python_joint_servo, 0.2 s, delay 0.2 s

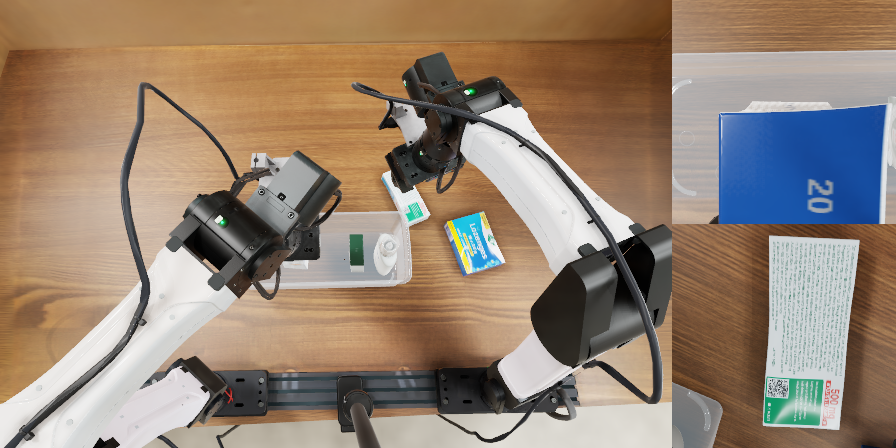R joints 20 107 91 -65 -2 -4, 358 -109 142, 13 9 -99, 42 -91 -3, 66. L joints -41 77 73 -69 -12 -39, 234 96 214, 35 -4 -94, -1 -100 4, 37. Camera 61 30 788, 30 -1 -95, -1 -100 0
right.servo_j([0.354, 1.865, 1.586, -1.139, -0.031, -0.076])
right.gripper.move(0.066)
left.servo_j([-0.710, 1.338, 1.269, -1.197, -0.202, -0.674])
left.gripper.move(0.037)

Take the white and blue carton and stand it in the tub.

right.servo_j([0.347, 1.876, 1.603, -1.158, -0.001, -0.053])
right.gripper.move(0.065)
left.servo_j([-0.715, 1.343, 1.250, -1.203, -0.261, -0.690])
left.gripper.move(0.034)
